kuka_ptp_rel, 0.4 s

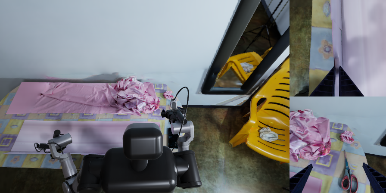R joints -11 -8 -7 -137 -14 86 -92, 446 -226 220, 81 11 -57, 14 -99 1, 103. L joints 3 29 37 -108 6 97 33, 203 615 93, 3 53 -85, 100 -7 0, 9. Camera -140 -39 1358, 52 0 -85, -4 -100 -2

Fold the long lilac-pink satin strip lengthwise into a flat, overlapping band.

L: PTP_REL {A1 -8.02, A2 1.30, A3 -5.01, A4 9.81, A5 -3.74, A6 -2.67, A7 -2.68}
L: GRIP(0.0)
